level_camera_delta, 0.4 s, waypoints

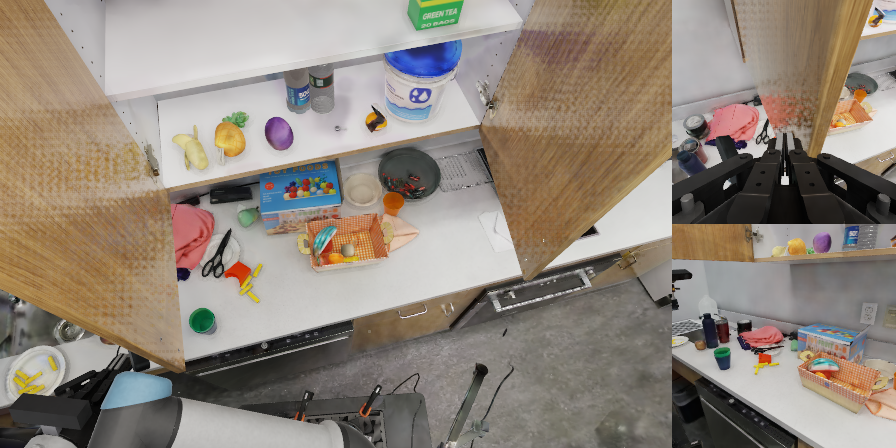R -363 734 123, 8 57 82, 99 0 -10, 1. Camera 1431, 0 88 47, 100 0 0

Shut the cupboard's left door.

R500502515500500500499
